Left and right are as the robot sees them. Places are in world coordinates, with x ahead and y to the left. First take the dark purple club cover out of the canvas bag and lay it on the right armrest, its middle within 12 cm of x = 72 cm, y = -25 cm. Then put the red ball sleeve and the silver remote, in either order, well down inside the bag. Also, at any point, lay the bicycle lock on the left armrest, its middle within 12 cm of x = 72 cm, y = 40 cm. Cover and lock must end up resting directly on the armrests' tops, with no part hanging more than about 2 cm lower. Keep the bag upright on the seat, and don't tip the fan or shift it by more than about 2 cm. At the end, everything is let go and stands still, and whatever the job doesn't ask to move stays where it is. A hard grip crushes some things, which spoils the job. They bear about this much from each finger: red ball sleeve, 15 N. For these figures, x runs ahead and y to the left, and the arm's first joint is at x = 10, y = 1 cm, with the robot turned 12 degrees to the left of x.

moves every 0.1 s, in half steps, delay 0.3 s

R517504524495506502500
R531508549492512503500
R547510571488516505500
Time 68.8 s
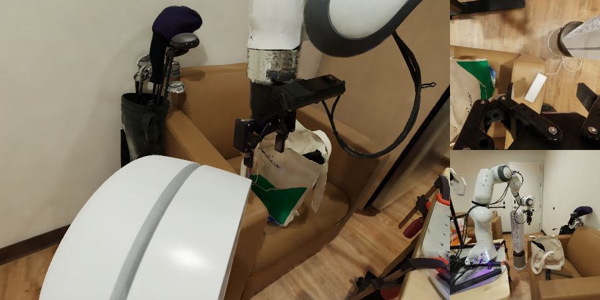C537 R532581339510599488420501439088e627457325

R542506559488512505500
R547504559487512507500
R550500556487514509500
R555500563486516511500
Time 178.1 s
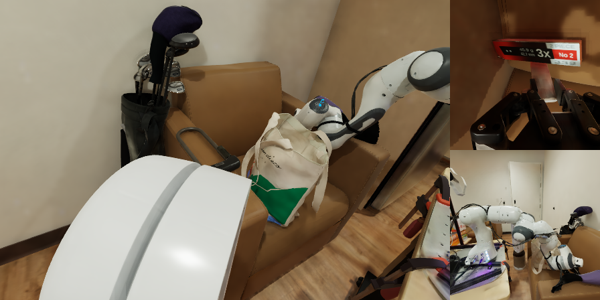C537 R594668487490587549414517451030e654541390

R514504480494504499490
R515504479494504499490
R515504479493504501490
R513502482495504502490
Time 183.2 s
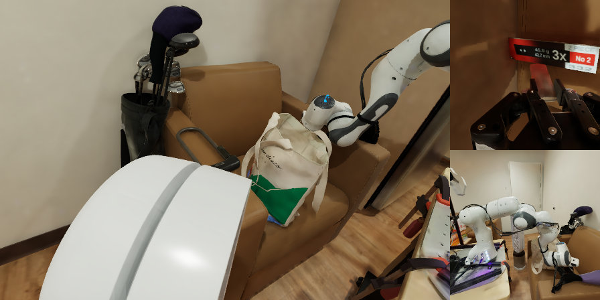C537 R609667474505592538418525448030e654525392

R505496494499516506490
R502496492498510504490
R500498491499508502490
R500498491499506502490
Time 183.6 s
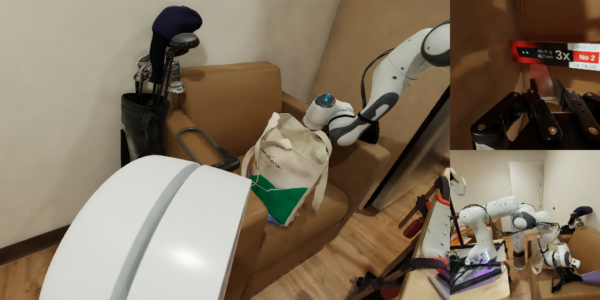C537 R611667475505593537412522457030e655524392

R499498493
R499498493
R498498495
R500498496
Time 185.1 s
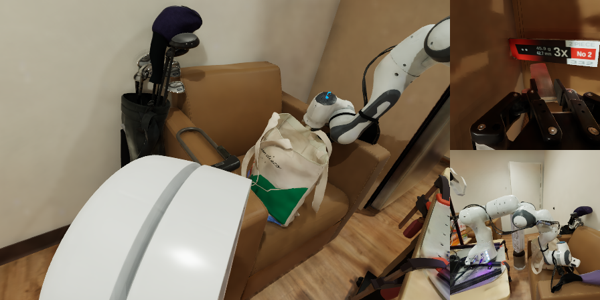C537 R610664474505593536412521458030e656521392

R497404479493456492490
R494402472494452490490
R494400468494448490490
R494400463496446491490
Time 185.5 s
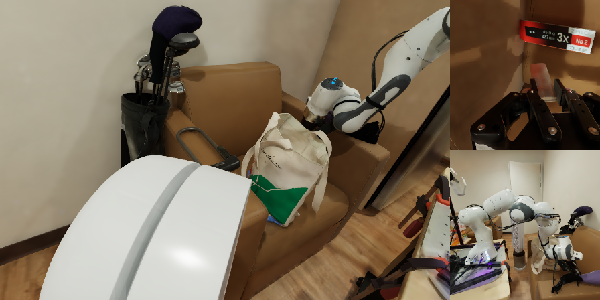C537 R609650475501593536420523444030e660511392

R496402460496446489490
R496404460498444490490
R496408458498444490490
R494410459499444493490
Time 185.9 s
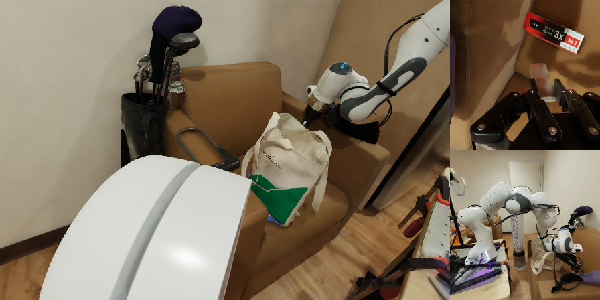C537 R606636472497594534438525426030e665499390

R494412459499444493490
R494414459501444494490
R493416461501444494490
R494418463503446495490
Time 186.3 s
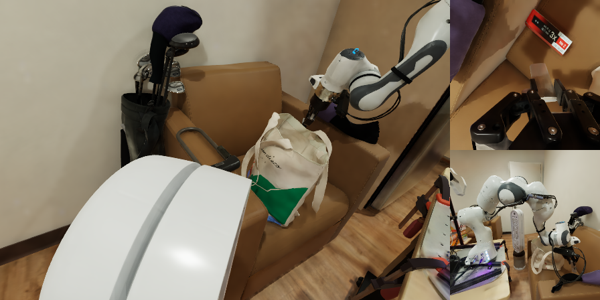C537 R604624466492594532462527412030e670488386

R494420463503446495490
R493420465504446496490
R493422465504444497490
R492422467504444497490
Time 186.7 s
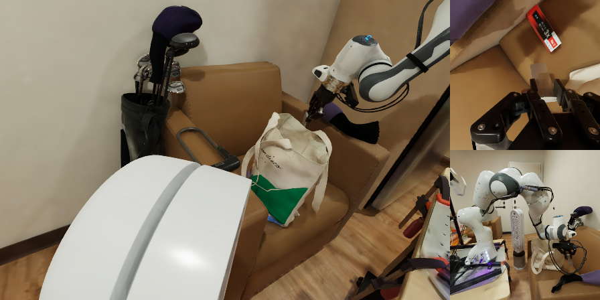C537 R602613459486595530488528405030e676480381

R492426467504446497490
R491426469504446500490
R488430470504446500490
R488430470504446500490
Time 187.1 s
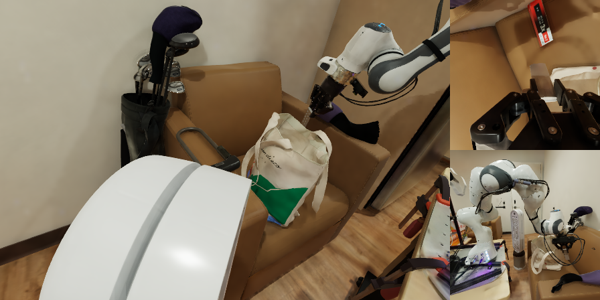C537 R600604451481595525516529405030e682474376

R486434470504446500490
R485436472504446502490
R482440473505446503490
R477442475504446504490
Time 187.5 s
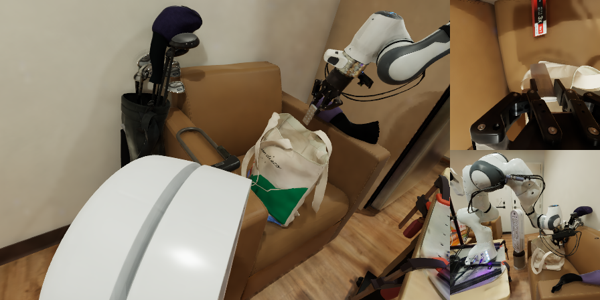C537 R598596443477595519542528414030e688471372

R473450473504448506490
R467456472501448507490
R460466469498448508490
R453474468497448510490
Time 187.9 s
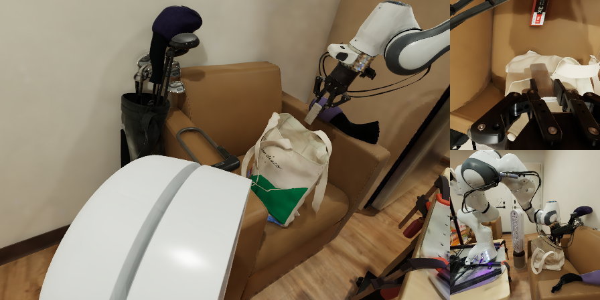C537 R597590433476596513565526429030e694469369

R447492467495452511490
R442506464494456513490
R446508478494466513490
R443522485495474511490
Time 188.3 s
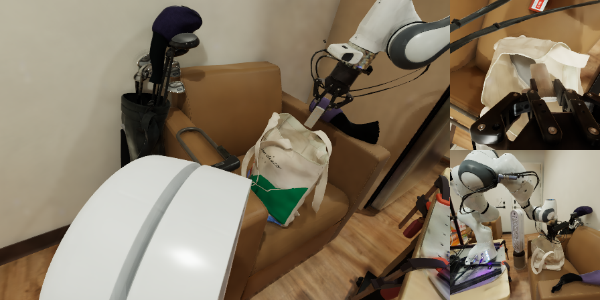C537 R593589423477597505583522449030e697470368

R442536491496482509490
R438550494496484509490
R446538509498490508490
R443542516498496508490
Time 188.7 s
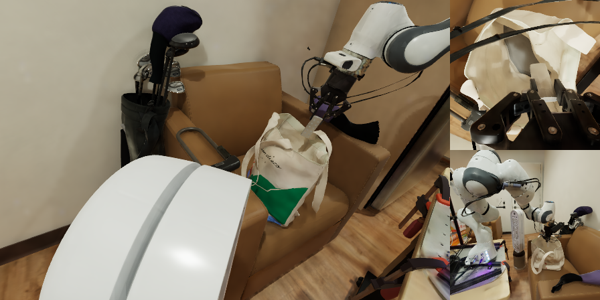C537 R589594413477597496591520463030e697475372

R442550522498500508490
R437562520498504508490
R441546524499506511490
R437552524499510511490
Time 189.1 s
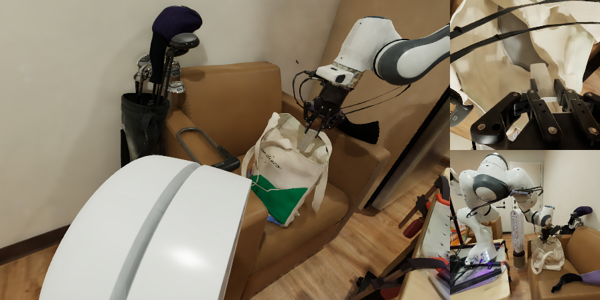C537 R585602405480597491594517470030e692479377

R435556523501512512490
R440550530501512512490
R438554525500514513490
R438556525500514513490
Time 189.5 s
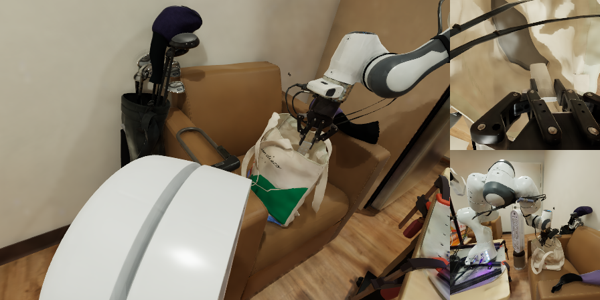C537 R582611401482598488594513470030e687484382

R437564524502514514490
R436568521502514514490
R435570519504512515490
R435570519504510515490
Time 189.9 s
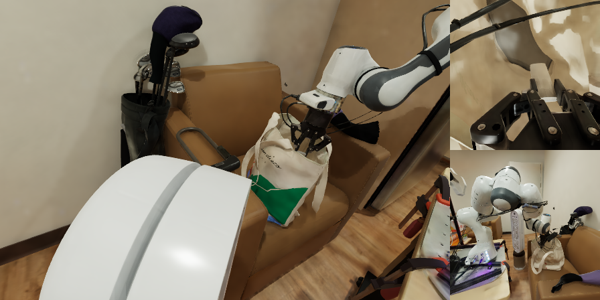C537 R578620398482598487593512467030e682489385

R435570519506508519490
R434568521507504521490
R433568522510496525490
R434570525512490530490
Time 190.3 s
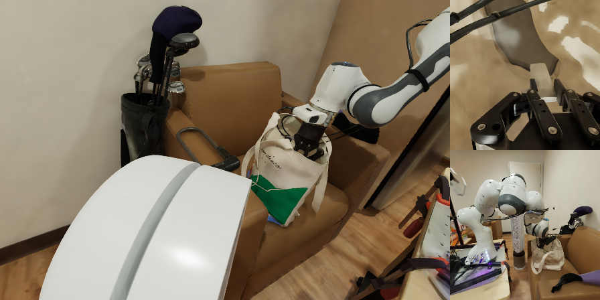C537 R574630395481597488592514464030e676495389

R438564534516482535490
R444560541519476538490e475584519
R453554555521470538490
R458550562523468534490
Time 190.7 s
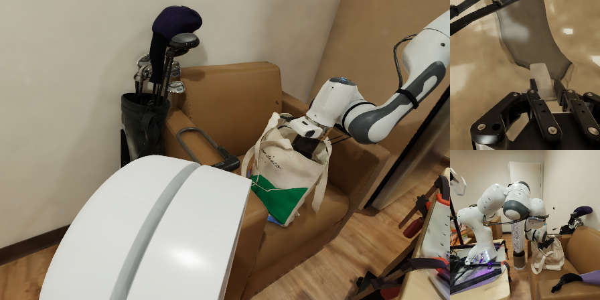C537 R570639393474596492593522470030e671502391

R463538555519474525490
R465534552519478516490
R467532548519480512490
R468530547521480508490
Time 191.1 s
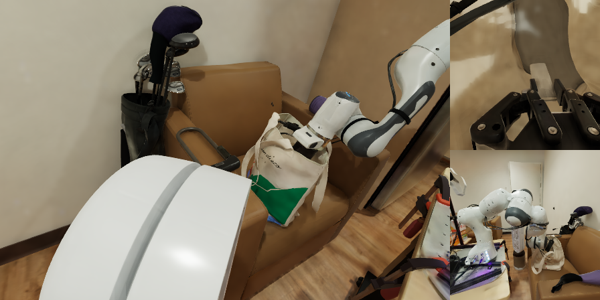C537 R567646397463593496592536487030e669510393

R470526541518484509490
R474526538514486507490
R476526535513490504490
R479526534512492504490
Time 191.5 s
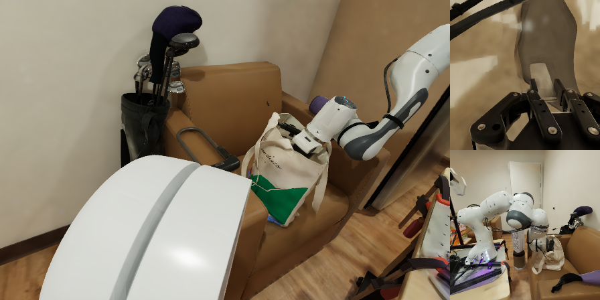C537 R566650401462592501592538499030e668513393

R479528532513492502490
R481528533512494499490
R483524530509498500490
R482520527505500503490
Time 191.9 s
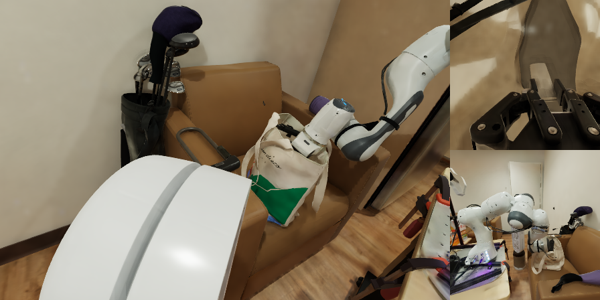C537 R566652403462592504592538508030e665515393

R482516522
R485516521
R486516520
R486516520
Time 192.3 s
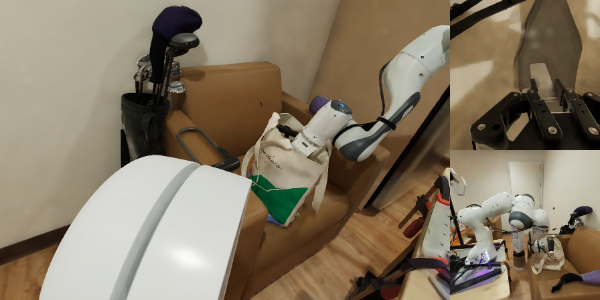C537 R565653405463593507593536512030e664515393

R486514515
R487508509
R489502504
R493498501
